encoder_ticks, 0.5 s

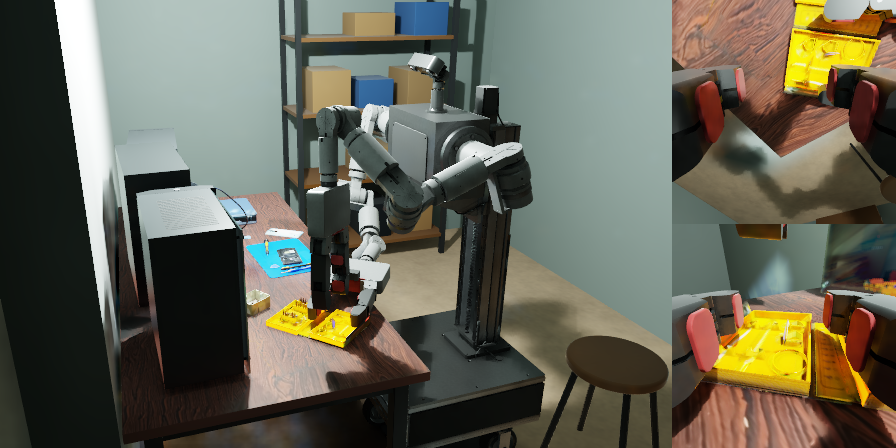R joints -72 104 16 -50 65 -24 -46, 442 288 48, 63 77 -9, 78 -63 -1, 106. L joints -160 -86 139 -83 -53 130 -17, 469 347 138, 3 14 -99, -70 -71 -12, 106. Camera 935 1680 852, -32 -88 -34, -94 34 0
1226,3236,2229,1481,2782,1777,1522,106,227,1064,3630,1101,1443,3530,1853,106

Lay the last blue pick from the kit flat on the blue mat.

1234,3240,2228,1493,2777,1773,1538,106,227,1064,3630,1101,1443,3530,1853,106
